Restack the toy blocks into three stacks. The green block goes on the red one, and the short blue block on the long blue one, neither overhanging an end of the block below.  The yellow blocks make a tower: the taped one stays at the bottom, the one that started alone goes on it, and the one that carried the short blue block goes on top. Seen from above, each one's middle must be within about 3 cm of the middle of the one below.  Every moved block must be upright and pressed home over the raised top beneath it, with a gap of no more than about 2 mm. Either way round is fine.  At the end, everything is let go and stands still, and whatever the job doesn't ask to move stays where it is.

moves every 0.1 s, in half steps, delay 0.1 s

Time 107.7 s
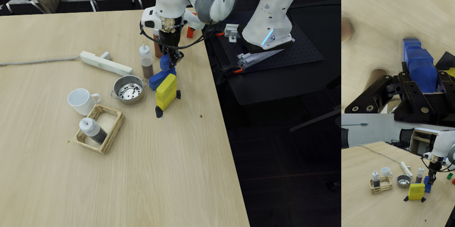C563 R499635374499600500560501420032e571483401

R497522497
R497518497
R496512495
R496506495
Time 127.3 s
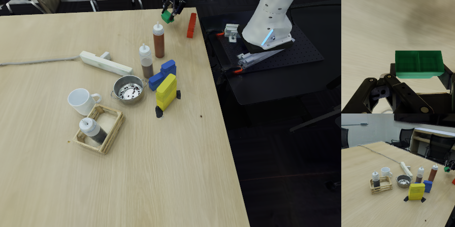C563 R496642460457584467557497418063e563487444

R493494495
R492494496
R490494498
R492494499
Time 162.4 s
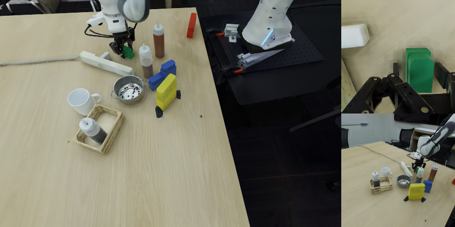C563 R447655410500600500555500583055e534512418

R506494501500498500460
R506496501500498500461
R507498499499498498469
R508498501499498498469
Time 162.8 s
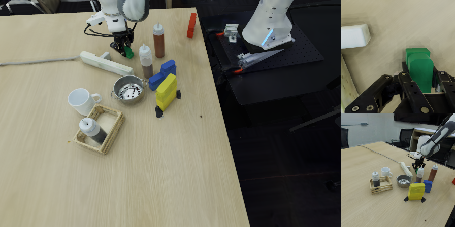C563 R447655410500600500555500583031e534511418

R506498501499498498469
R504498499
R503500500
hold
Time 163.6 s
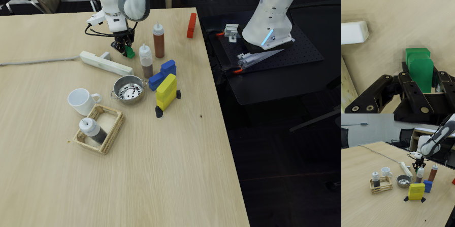C563 R448653410500600500554500584031e536508418

R532398528500528500490
R554414546500538500490
R570436556497544500490
R569462549497540500490
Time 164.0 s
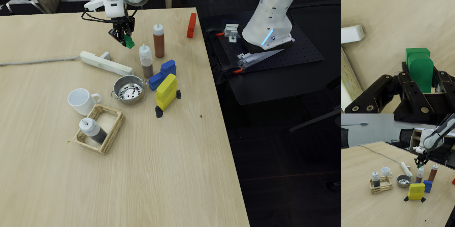C563 R452639416500600502563499577031e543500419

R571480550497540500490
R565486550497542503490
R554490543497538505490
R554486546497540505490
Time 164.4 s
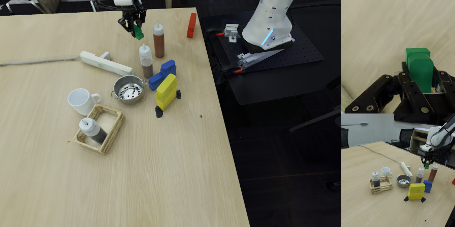C563 R463637424503600502575497566031e549493421

R555482550497542505490
R548482545498540507490
R553480547498540507490
R558480545498542507490
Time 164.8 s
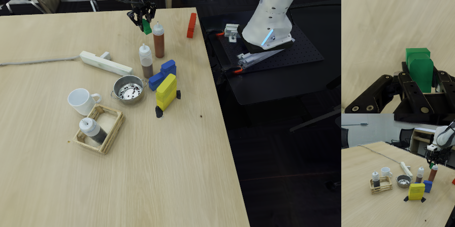C563 R473636433503600501585497553031e555489423

R552482537498540507490
R558480535498540507490
R562480534498542507490
R557480528499540508490
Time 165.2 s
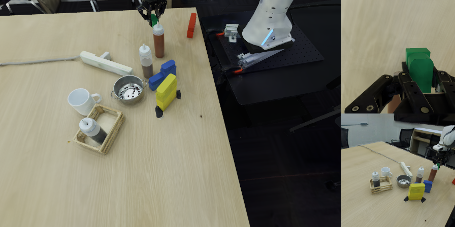C563 R484634439504600501592496538031e561485425

R563480525499540508490
R569480523499542508490
R561482520499538508490
R565480516499540508490
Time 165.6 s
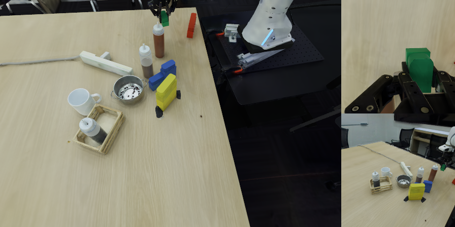C563 R496634443504600501597496523031e568481426

R568480516499542508490
R560480512501540507490
R564478514502540509490
R567478514502540509490
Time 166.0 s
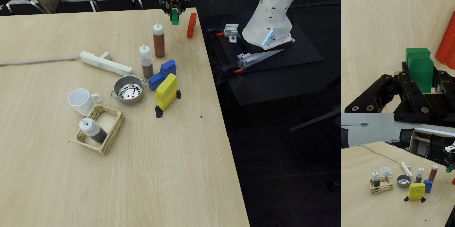C563 R508633445504600500600496505031e576478427

R560478515502536509490
R560482515502534509490
R554484518502532509490
R548488520503530510490
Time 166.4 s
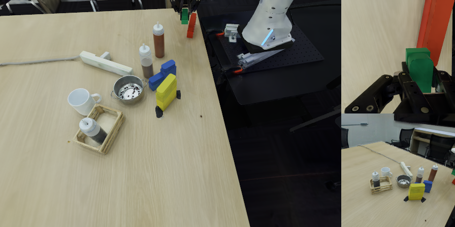C563 R521633446505600499599495490031e583476428

R528488518503522510490
R514496517503516510490
R502502514502512509490
R497506515502510509490
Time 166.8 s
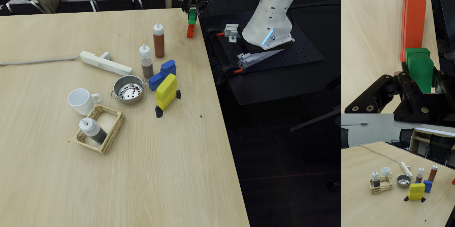C563 R528634446504600499599496484031e587475429

R493508516502508509490
R491510518504508507490
R486514517502508506490
R481518518502506506490
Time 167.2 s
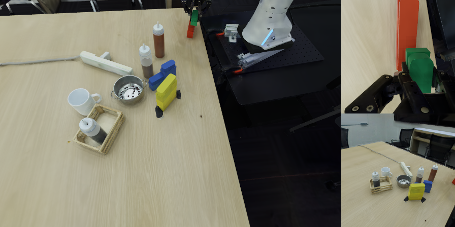C563 R530636446503600499599497483031e587475429

R477522519502506506490
R476524518504504505490
R474520516503504503490
R475516513503504503490
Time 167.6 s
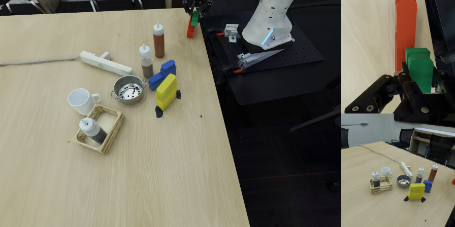C563 R531637447502600499598498482031e585475429

R472510513504504505490
R468508514504504505490
R468506514504504505490
R473508512
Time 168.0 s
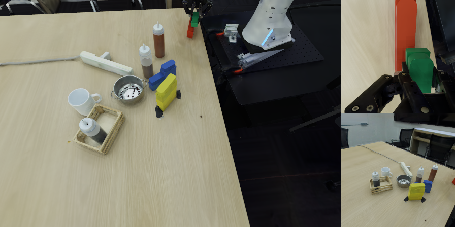C563 R530638447501600499598499481031e583476429

R479508510
R485506507
R493504504
hold
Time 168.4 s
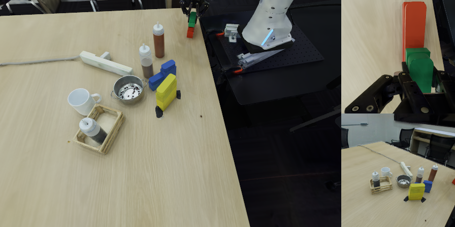C563 R527639449500600500598500480031e580476429

hold
R503496497
R503494497
R503494497
R503494497
R503494497
R503494497
R503494497
R503494497
R503496497
R504496499
R504500499
R504502499
R503506497
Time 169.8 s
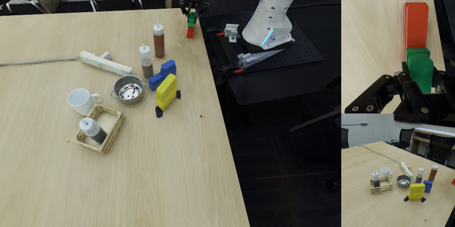C563 R527639449501600500598500480031e579477428

R502508499
R502510499
R501514502
R503516503
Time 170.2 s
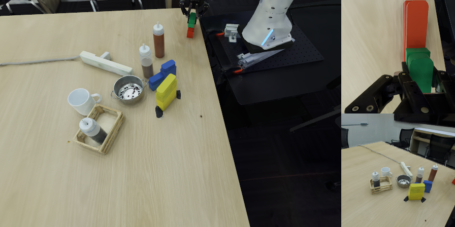C563 R527639448500600500598500481031e579477428

R502520506
R505522509
R503524510
R505524512
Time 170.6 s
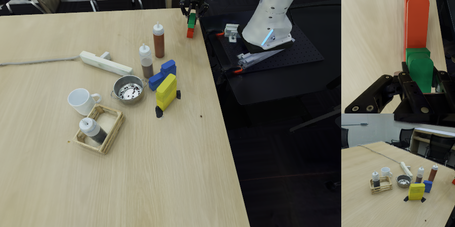C563 R527640447498600499598501481031e579477428

R505524512503500495490
R505524512503500495490
R503522510503500495490
R503522510
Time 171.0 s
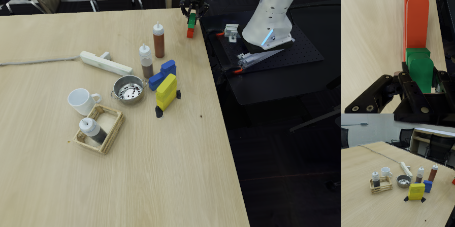C563 R527640447499600499598501481031e578477428

R503520510
R499518508
R495512507
R493504504
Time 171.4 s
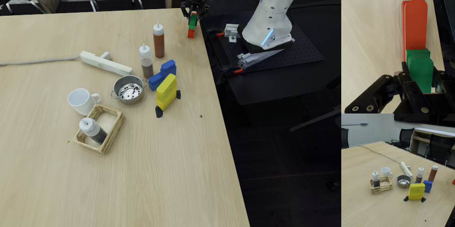C563 R528642448500600500598500481031e575478428

R494500502
R497498500
R499496496
R501496494
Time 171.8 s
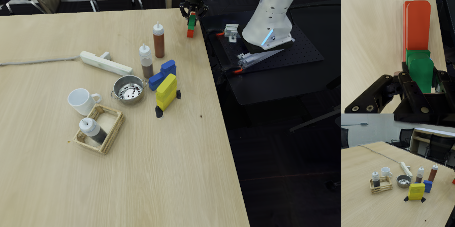C563 R527643449501600501598499481031e573479428

R501496494
R501496494
R502496496
R502496496
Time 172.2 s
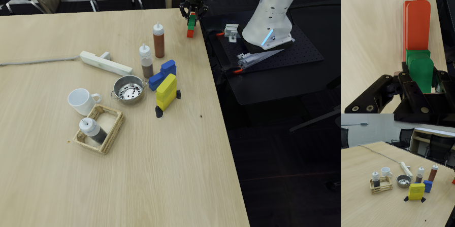C563 R527643449501600501598499481031e573479428

R502496499
R502496499
R502500499
R502504499
R502508499
R502512499
R503516500
R503518503
R504522507
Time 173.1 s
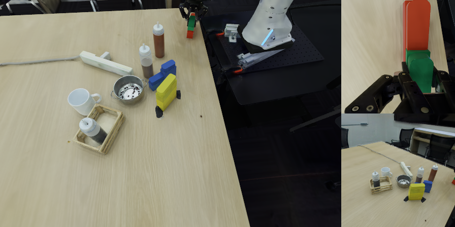C563 R527643447501600500598499480031e573479428

R503524510
R502526512
R502526512
R502524512
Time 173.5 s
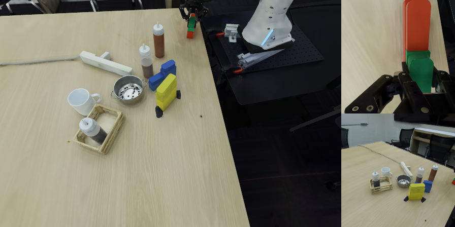C563 R528645447501600500598499480031e572479428

R499520511
R499516511
R498514510
R498514510
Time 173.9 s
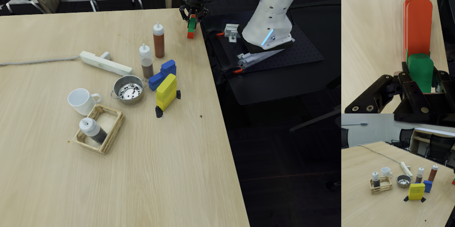C563 R528645447501600500598499480031e570480429

R498512510
R499512508
R501512507
R502512506
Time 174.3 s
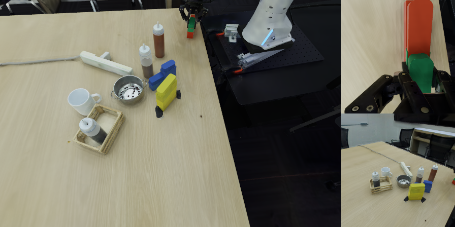C563 R527646448500600500598500480031e570480429

R502512506
R502512506
R502512506
R502512506
R502512506
R502512506
R502512506
R503506503
R500498500
R500498500502500499523
R500498500500500497523
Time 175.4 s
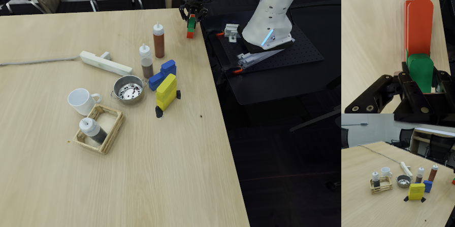C563 R527646448500600501598500480031e570480429

R502500499499500498523
R502500496499500498516
R502500496
R502498496
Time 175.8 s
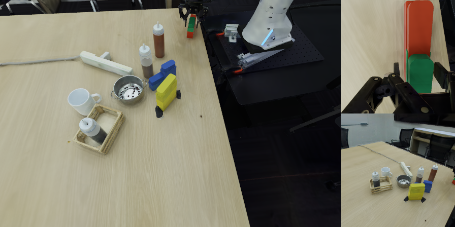C563 R527646448500600501598500480054e570480429

R502498496
R502498496
R502498496
hold
hold
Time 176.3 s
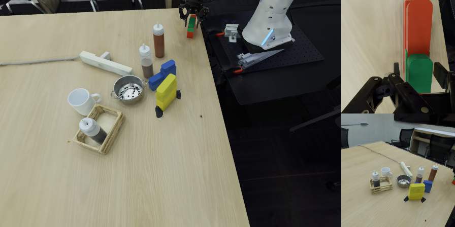C563 R527646448501600500598499480054e570480429

hold
R499474498
R500450500
R499416496
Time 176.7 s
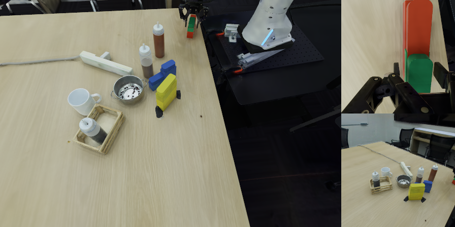C563 R528645449502600501598498481054e573479429

R498388488
R500376469495504507500
R504374455495502509500
R508392447495502509533
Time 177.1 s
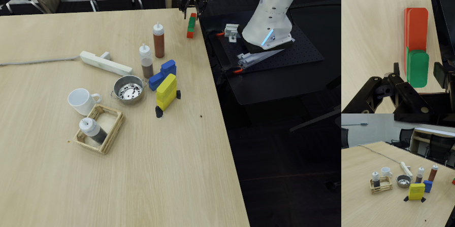C563 R525632448504600501598496481054e588475429

R512412449498502510533
R514436457501502507533
R514454467502500506520
R514470483501500504507
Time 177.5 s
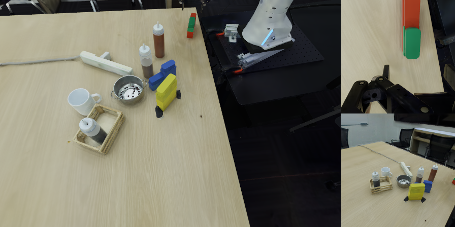C563 R525621441502600500598498481088e604473430

R515482493e548504504
R514488498
R512490498
R510490494
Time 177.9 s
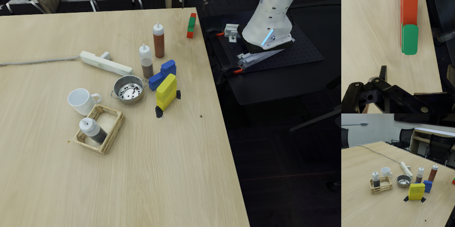C563 R526621442503600500598497481087e607473430

R509488492
R508488491
R506490492
R503492495
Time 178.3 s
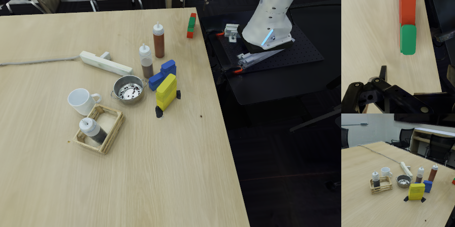C563 R527620441501600500598499481087e610474430

hold
hold
R498502504
R498504504
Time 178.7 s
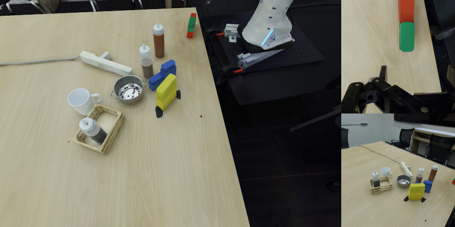C563 R527619440500600500598500481087e613474430

R498504504
R498504504
R498504504
R498504504
R498504504
R498504504
R498504504
R498504504
R497504503
R497504503
R497504503
R495502504
R495502504
R494500502
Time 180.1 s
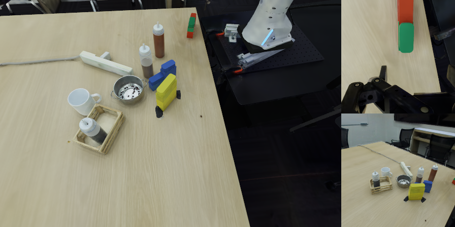C563 R527619440501600500598499480087e612474430

hold
hold
hold
hold
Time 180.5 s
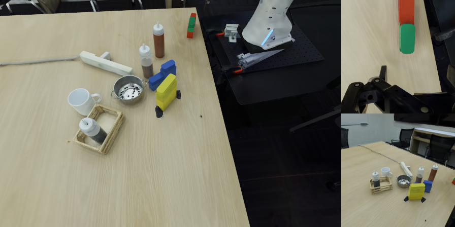C563 R527619441501600500598499480087e611474430

done
